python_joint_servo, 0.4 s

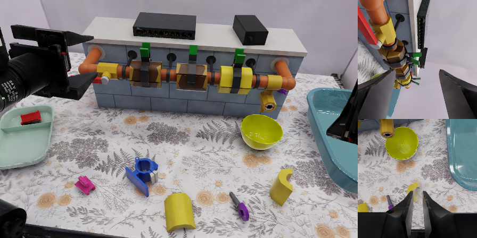R joints 21 40 51 -50 14 22, 210 -254 226, 80 4 -60, -6 -99 -13, 16. L joints -14 35 33 -9 -6 -93, 281 216 278, 97 -14 -20, 21 0 98, 69. Camera -113 2 519, 72 5 -69, 11 -99 4
right.servo_j([0.366, 0.693, 0.888, -0.868, 0.247, 0.376])
right.gripper.move(0.016)
left.servo_j([-0.249, 0.618, 0.575, -0.158, -0.100, -1.621])
left.gripper.move(0.069)

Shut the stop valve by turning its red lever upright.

right.gripper.move(0.017)
left.servo_j([-0.194, 0.449, 0.241, 0.150, -0.173, -1.591])
left.gripper.move(0.070)
